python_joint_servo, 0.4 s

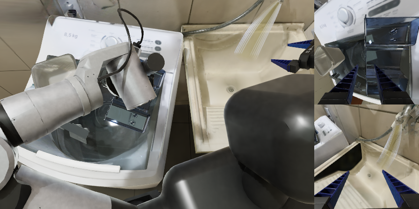R joints 38 -66 -58 -122 -107 57 -115, 344 -418 409, 76 31 -57, 38 -92 0, 103. L joints 49 145 76 -125 89 70 48, 406 175 400, 48 5 -87, -53 -77 -34, 49. Camera 65 175 988, 37 -15 -92, -34 -94 2
right.servo_j([0.661, -1.147, -1.011, -2.129, -1.865, 0.994, -2.005])
right.gripper.move(0.103)
left.servo_j([0.855, 2.529, 1.328, -2.182, 1.552, 1.215, 0.829])
left.gripper.move(0.049)

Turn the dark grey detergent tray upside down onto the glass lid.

left.servo_j([0.915, 2.567, 1.292, -2.149, 1.482, 1.161, 0.810])
left.gripper.move(0.048)
